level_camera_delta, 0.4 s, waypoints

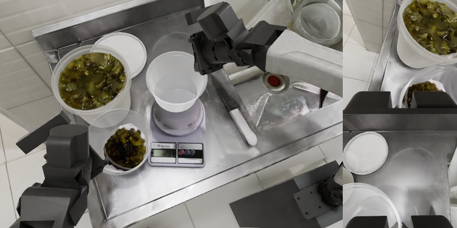R 71 634 396, -41 77 48, 86 15 49, 4. L -180 615 144, -23 76 61, 82 -19 54, 3. Camera 764, 0 92 38, 100 0 0

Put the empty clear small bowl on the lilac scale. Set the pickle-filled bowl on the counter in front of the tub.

R504503464502497503496 L483543471494503500497
